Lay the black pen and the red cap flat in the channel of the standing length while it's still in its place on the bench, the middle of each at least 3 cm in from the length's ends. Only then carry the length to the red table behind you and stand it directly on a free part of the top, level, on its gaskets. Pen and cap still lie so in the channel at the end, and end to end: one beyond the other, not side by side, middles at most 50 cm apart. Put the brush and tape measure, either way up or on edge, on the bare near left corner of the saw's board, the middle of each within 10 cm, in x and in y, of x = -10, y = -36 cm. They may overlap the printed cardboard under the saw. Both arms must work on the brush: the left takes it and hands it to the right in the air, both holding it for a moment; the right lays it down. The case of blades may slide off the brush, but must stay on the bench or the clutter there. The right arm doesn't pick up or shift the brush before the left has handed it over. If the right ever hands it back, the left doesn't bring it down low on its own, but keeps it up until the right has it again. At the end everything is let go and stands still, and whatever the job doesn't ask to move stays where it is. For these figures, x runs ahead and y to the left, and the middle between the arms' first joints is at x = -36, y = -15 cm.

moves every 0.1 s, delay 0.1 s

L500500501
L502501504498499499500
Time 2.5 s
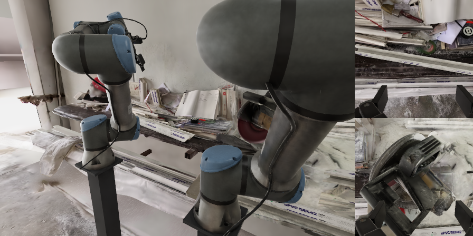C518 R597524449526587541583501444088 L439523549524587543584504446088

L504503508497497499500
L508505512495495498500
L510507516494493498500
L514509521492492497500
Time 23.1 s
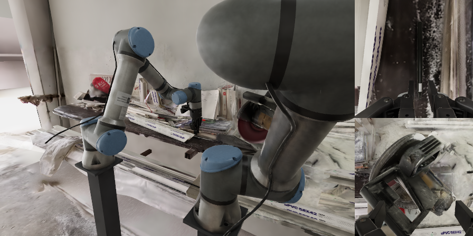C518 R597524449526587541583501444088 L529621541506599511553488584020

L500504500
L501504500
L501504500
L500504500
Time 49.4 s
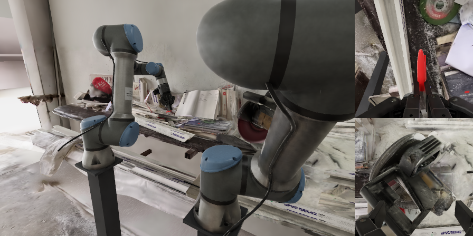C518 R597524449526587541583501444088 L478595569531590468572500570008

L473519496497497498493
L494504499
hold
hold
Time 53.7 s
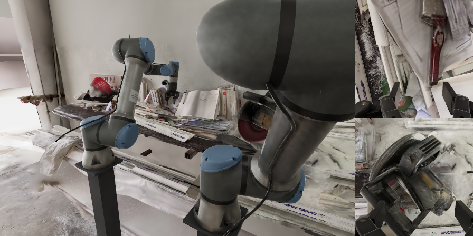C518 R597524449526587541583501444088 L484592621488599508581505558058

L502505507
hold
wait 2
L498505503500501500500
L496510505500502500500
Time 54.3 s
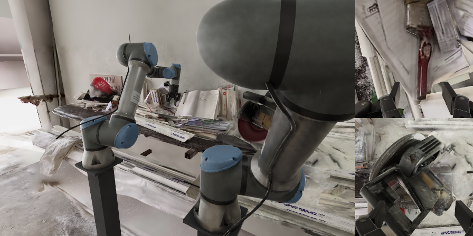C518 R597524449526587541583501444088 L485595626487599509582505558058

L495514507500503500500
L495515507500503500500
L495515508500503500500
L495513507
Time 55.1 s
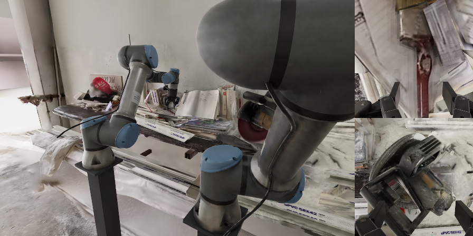C518 R597524449526587541583501444088 L482605630487599511585505553058

L500511499
L500513499
L500511499
L500507500
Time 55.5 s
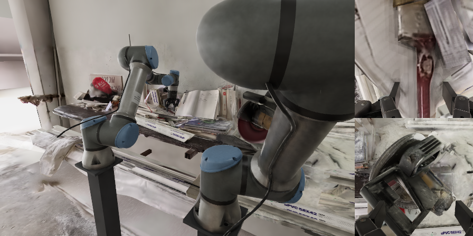C518 R597524449526587541583501444088 L482608630487599511585505553058

L500504500
L500502499500500500460
L500501499500500500460
L500501499500500500460
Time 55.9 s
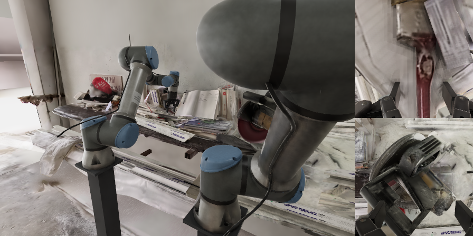C518 R597524449526587541583501444088 L482609630487599511585505553050

L500500500499500500460
L500501500499500500464
L500501500500500500464
L500501500500500500464
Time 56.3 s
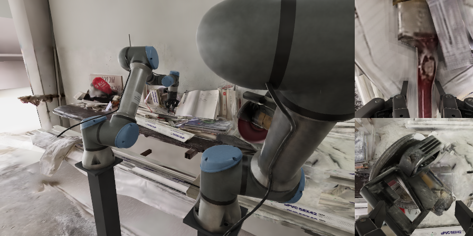C518 R597524449526587541583501444088 L482609630487599510585505553036

hold
hold
hold
hold
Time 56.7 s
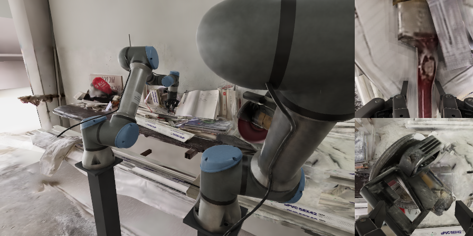C518 R597524449526587541583501444088 L482609630487599510585505553036

L497497495498500504490
L494493491496500507490
L491490487494500510490
L491488487494500510490
L490487485495500509490
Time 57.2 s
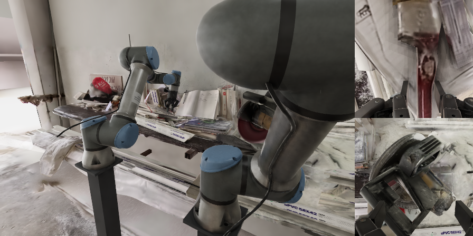C518 R597524449526587541583501444088 L480607626479598505584516552036

L489485484496500507490
L487480481499500503490
L487474480501500500490
L491469474503502496490
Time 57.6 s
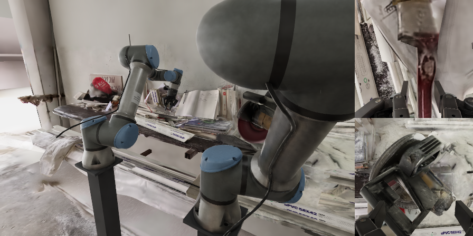C518 R597524449526587541583501444088 L476601620472596500582524551036

L495465471502504494490
L506463461501509494490
L515463455499513494490
L522463450498515495490
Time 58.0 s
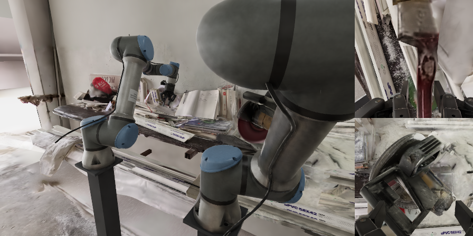C518 R597524449526587541583501444088 L475590608478598503587518546036

L522463449497515495490
L522463449498515495490
L522464449498516495490
L522463449498516495490
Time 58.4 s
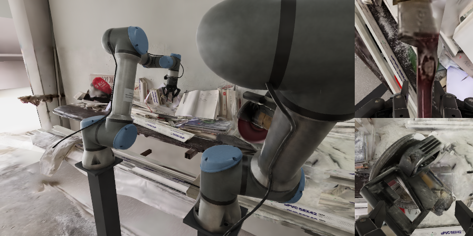C518 R597524449526587541583501444088 L484575587486599504596512525036

L521463449498516495490
L521463449498515494490
L521464449498515494490
L522464449497515495490
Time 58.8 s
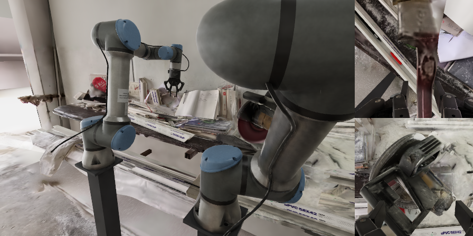C518 R597524449526587541583501444088 L491564571493600503599507508036

L522464448497516495490
L522463449498515495490
L521463450498515495490
L521463450498515495490
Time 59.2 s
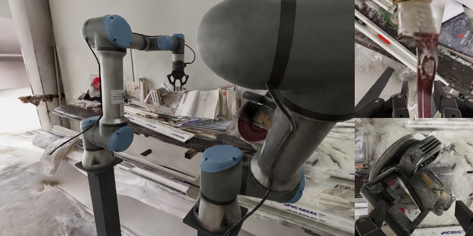C518 R597524449526587541583501444088 L500550550500600500599500486036

L522463449498516495490
L522462449498516494490
L522463449498515494490
L513475468499510496490
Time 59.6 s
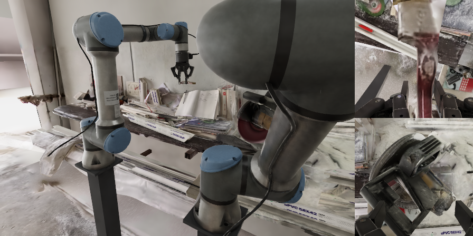C518 R597524449526587541583501444088 L508537532506600495594493467036

L506488486500504498490
L500498500
hold
hold
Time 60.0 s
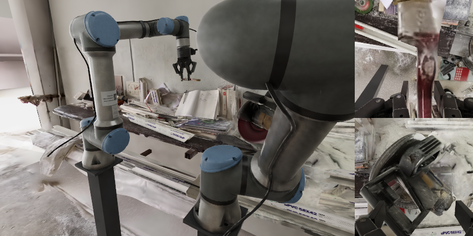C518 R597524449526587541583501444088 L510534528508600495593491464036

hold
R499500503
R495501512
R490502525499499498500
R482502540499498497500
R474502551500498496500
R464502560501498496500
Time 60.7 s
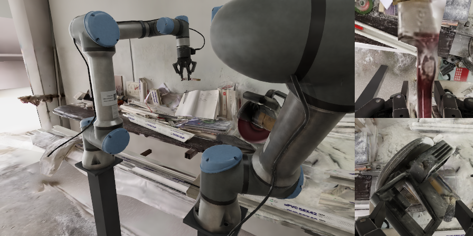C518 R591525461528587541584498446088 L510534528508600495593491464036

R453502566503497495500
R440501570504496494500
R428501569506495494500
R418499566507495494500
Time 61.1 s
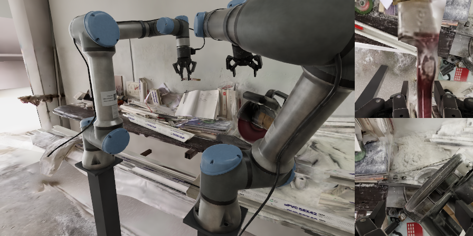C518 R571526486532583545586495449088 L510534528508600495593491464036

R409498560508495495500
R403497551510495496500
R401497541511494497500
R404496530511494498500
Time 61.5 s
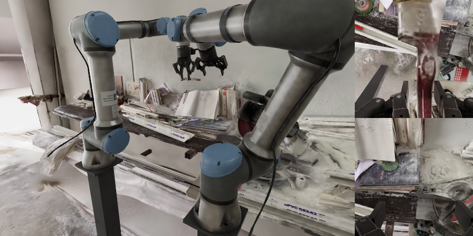C518 R541526503533577555588495454088 L510534528508600495593491464036

R411496521510494499500
R424495513509495500500
R442497507507496500500
R463498504504497500500
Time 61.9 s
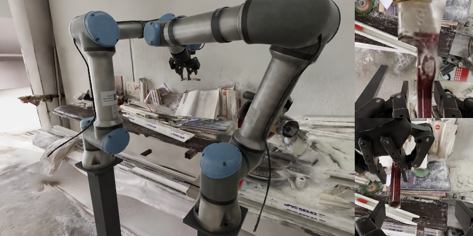C518 R508524510530568567592499460088 L510534528508600495593491464036

R483498502
R496498501
hold
hold
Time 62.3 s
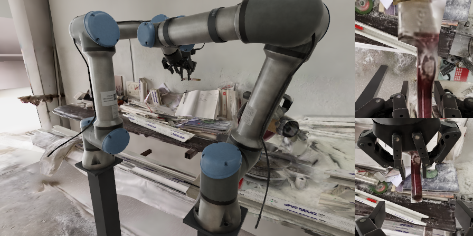C518 R504524510529567568592499462088 L510534528508600495593491464036

hold
R501503504501500500492
R502506508501500500492
R503509511500500500483
R503510511500500500491
R503510511500500500483
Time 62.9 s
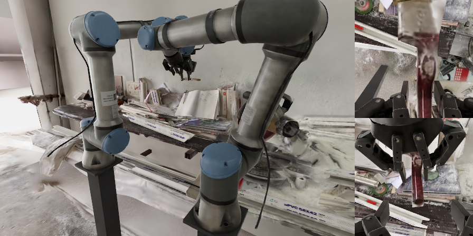C518 R505526514529567569592500462071 L510534528508600495593491464036

R503510511500500500491
R503510511499500500483
R503511511499500500491
R503510511500500500484
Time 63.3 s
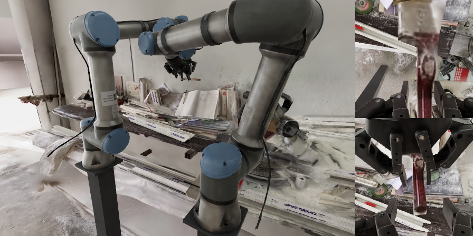C518 R506529517529567569592500462058 L510534528508600495593491464036

R503510511500500500491
R502507507500500500491
R501504503
R500501500500500500460
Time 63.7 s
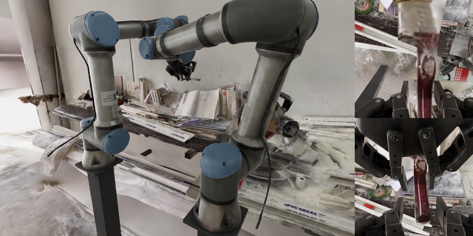C518 R507532520529567569592500462045 L510534528508600495593491464036

R500501500500500500460
R500501500500500500460
R500501500500500500471
R500500500500500500475
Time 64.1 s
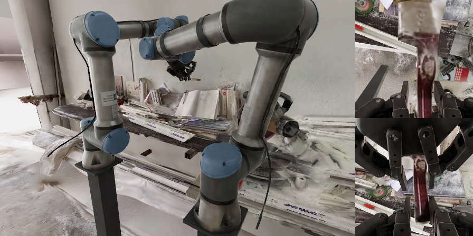C518 R507532520529567569592500462025 L510534528508600495593491464036

R500500500500500500475
R500500500500500500475
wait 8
L500500500500500500528
L500500500500500500529
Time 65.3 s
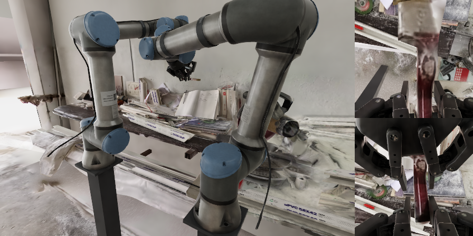C518 R507532520529567569592500462025 L510534528508600495593491464036

L500500500500500500529
L500500500500500500522
L500500500500500500509
hold
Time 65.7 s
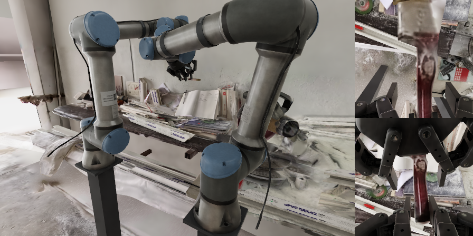C518 R507532520529567569592500462025 L510534528508600495593491464064

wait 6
L499494500
L499488501
L498483501
L499483502
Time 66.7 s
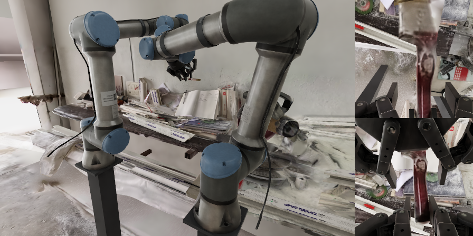C518 R507532520529567569592500462025 L510531528508600495593491464064

L499484501500499501500
L499484502
L498484501
L499487501
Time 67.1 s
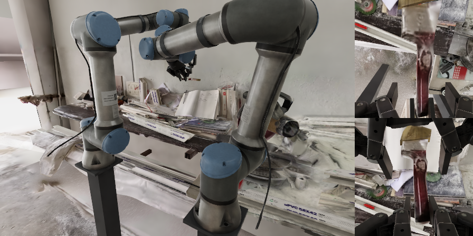C518 R507532520529567569592500462025 L509525528507600495593492465064

R499484485498508502490 L488474506503494500500
R497468469496515504490 L478461511505489501500
R496453457494521505490 L466449516507485502500
R497454457494521505490 L464451517507484502500
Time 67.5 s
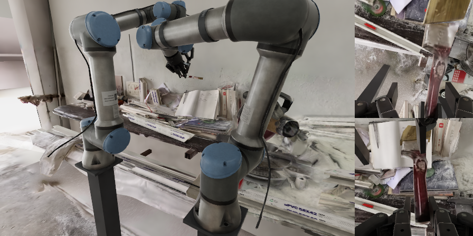C518 R506525514534570563587501451025 L504515531506600500596494472064

R497454457494521506490 L462452518508483502500
R496456457494520506490 L462452517508483501500
R496455457494520505490 L462452517508484502500
R496455457494521505490 L462453517508483502500
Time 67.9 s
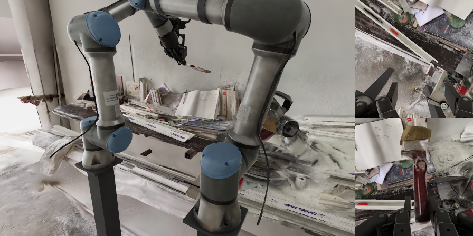C518 R505506496544578544569502428025 L489495538502599512600498495064

R496455457494521505490 L463453517508483502500
R496455457494521505490 L463453517507483501500
R498472473496513503490 L476470511504490501500
R499488488499505501490 L490488506502495501500
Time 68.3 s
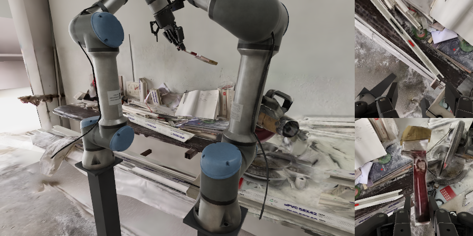C518 R504492483548583529551500414025 L477480542498598520599500513064

hold
hold
hold
hold
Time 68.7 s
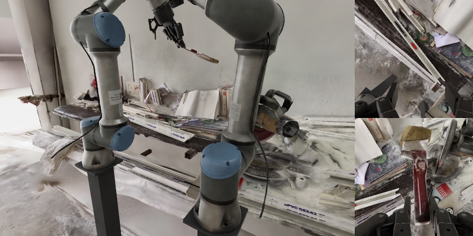C518 R504491481549583528549500413025 L476479543496598521599500515064

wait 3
L498501503
L494504513500499500500
L486508528499498500500
L477513544499496499500
L465518557499495499500
L453523568500493499500
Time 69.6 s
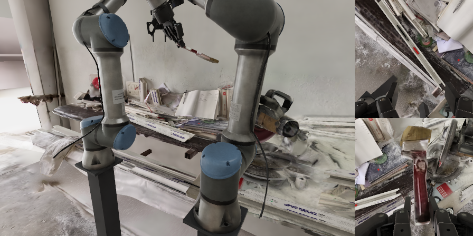C518 R504491481549583528549500413025 L468483557496598520598500519064

L439527575500492500500
L423530579500491500500
L407534579499491500500
L390537575500490499500
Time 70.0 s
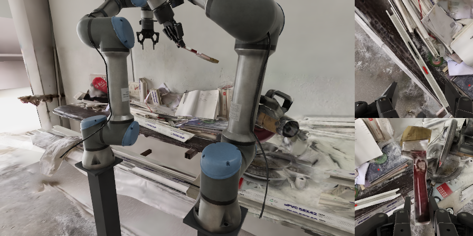C518 R504491481549583528549500413025 L446492581495598519596500528064

L375540567500490499500
L360542555501489500500
L408528531500493500500
L402529521501493500500
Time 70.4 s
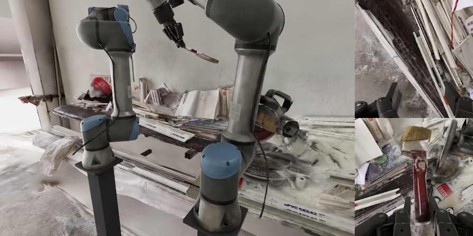C518 R504491481549583528549500413025 L396508606492598519591499542064

L385533514501492500500
L396529510501493500500
L398529499501493500500
L387532488501493501500
